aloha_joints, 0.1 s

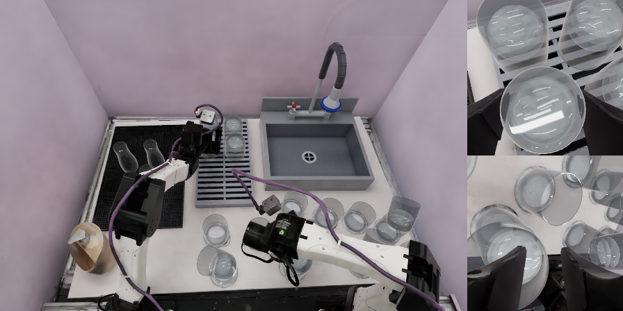R joints 65 89 71 -79 37 38, 168 -146 149, 52 -33 -79, 33 -78 54, 37. L joints -17 124 82 20 0 -1, 575 125 100, 89 -28 -37, -30 -95 1, 70. Camera -85 46 934, 57 -1 -82, 0 -100 1
[-0.304, 2.159, 1.435, 0.345, 0.006, -0.015, 0.82, 1.128, 1.547, 1.246, -1.370, 0.653, 0.664, 0.43]

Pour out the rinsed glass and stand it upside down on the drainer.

[-0.304, 2.159, 1.435, 0.345, 0.007, -0.018, 0.34, 1.128, 1.550, 1.245, -1.369, 0.650, 0.663, 0.43]
